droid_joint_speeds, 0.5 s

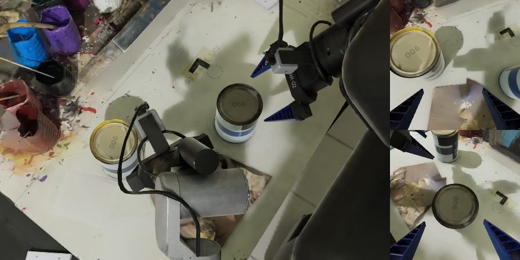R joints 22 -36 -5 -142 -58 68 -121, 262 -179 135, 47 53 -71, 75 -66 0, 103. L joints -19 20 -35 -128 9 90 62, 355 37 119, 53 -27 -80, -40 -92 4, 103. Camera 139 222 937, 22 -30 -93, -81 -59 0

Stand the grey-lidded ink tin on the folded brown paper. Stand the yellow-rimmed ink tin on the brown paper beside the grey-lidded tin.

[0.00, 0.00, 0.00, 0.00, 0.00, 0.00, 0.00, 0.00, 0.17, -0.12, 0.09, -0.20, -0.50, 0.05, -0.09, 0.00]
